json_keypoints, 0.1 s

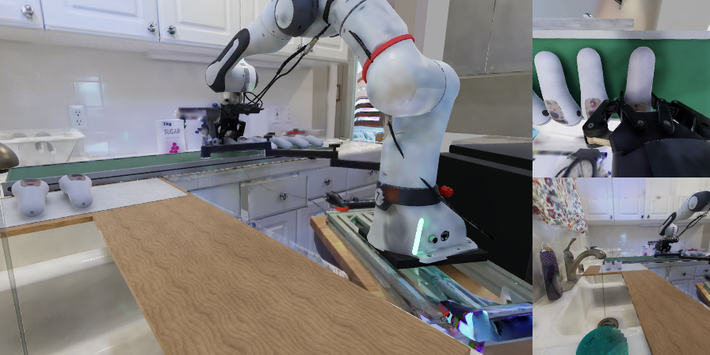R 341 -691 79, 6 -15 -99, 89 45 -1, 58. Camera 400 591 237, -16 -96 -22, -99 17 0
{"arm": {"points": [334.0, -672.5, 197.7, 306.3, -708.3, 79.9, 376.4, -673.1, 78.8]}}

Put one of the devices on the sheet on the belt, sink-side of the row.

{"arm": {"points": [336.2, -674.9, 195.7, 300.8, -715.6, 78.2, 386.8, -672.4, 76.8]}}
